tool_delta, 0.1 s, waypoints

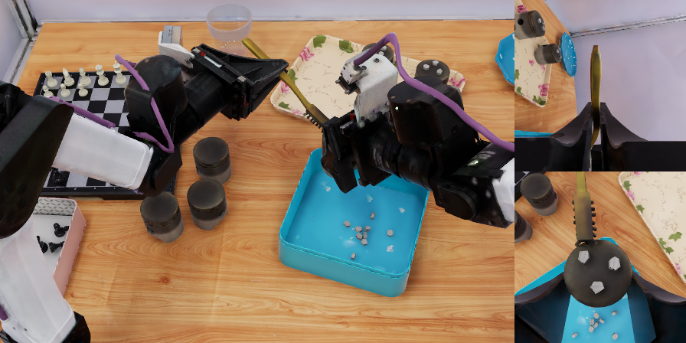R 86 629 535, -52 43 74, 81 -1 58, 56. L -4 565 636, 64 -1 77, 11 -99 -11, 7. Camera 765, -4 78 62, 100 5 0

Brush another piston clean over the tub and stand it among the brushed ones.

R500500500500500500484 L499502500500499499493
